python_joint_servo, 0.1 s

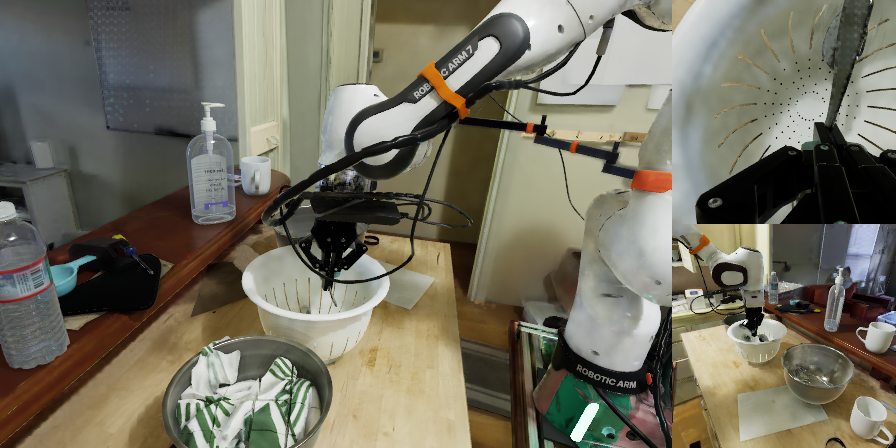R joints 5 -9 1 -145 11 139 53, 456 72 141, 3 15 -99, 82 56 11, 5. Camera 221 636 511, 34 -86 -38, -92 -39 5
arm.servo_j([0.087, -0.152, 0.017, -2.525, 0.200, 2.420, 0.919])
arm.gripper.move(0.005)

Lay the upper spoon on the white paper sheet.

arm.servo_j([0.079, -0.158, 0.020, -2.530, 0.159, 2.418, 0.962])
arm.gripper.move(0.000)
